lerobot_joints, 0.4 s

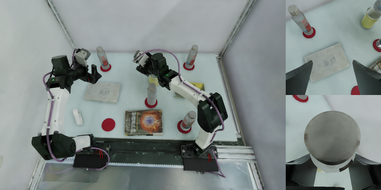R joints 36 101 82 0 -2 -34, 444 6 250, 74 58 -33, 66 -54 53, 58. L joints 9 70 72 -36 32 20, 345 286 290, 79 -41 -46, -46 -89 0, 87. Camera -175 -24 950, 50 5 -86, 4 -100 -3
{"right_j1.pos": 35.9, "right_j2.pos": 101.1, "right_j3.pos": 81.7, "right_j4.pos": -0.1, "right_j5.pos": -1.8, "right_j6.pos": -33.9, "right_grip.pos": 66, "left_j1.pos": 8.8, "left_j2.pos": 69.9, "left_j3.pos": 72.3, "left_j4.pos": -36.4, "left_j5.pos": 31.6, "left_j6.pos": 20.1, "left_grip.pos": 100}

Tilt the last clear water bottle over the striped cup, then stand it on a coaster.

{"right_j1.pos": 40.0, "right_j2.pos": 98.2, "right_j3.pos": 80.7, "right_j4.pos": -0.9, "right_j5.pos": -6.9, "right_j6.pos": -25.8, "right_grip.pos": 34, "left_j1.pos": 8.8, "left_j2.pos": 69.9, "left_j3.pos": 72.3, "left_j4.pos": -36.4, "left_j5.pos": 31.6, "left_j6.pos": 20.1, "left_grip.pos": 100}
